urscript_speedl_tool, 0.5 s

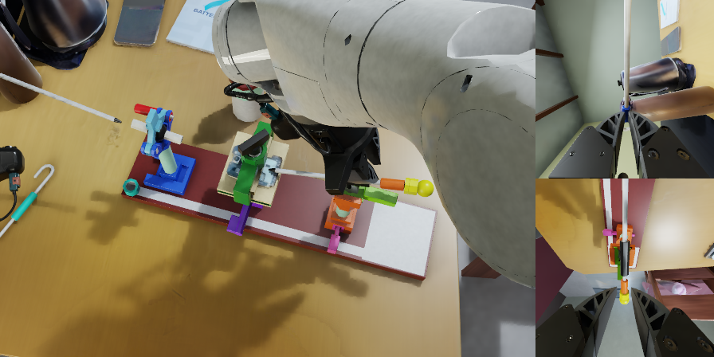R 134 632 295, 47 87 -12, 23 1 97, 22. L -385 639 433, 6 -8 99, -18 98 9, 12. Camera 834, 0 91 41, 100 0 0

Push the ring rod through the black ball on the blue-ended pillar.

speedl(in_tool([0.000, 0.000, 0.000, 0.00, 0.00, 0.00]), a=5) # right
rq_move(193) # right
speedl(in_tool([0.008, 0.000, -0.004, 0.00, -0.05, -0.05]), a=5) # left
rq_move(255) # left
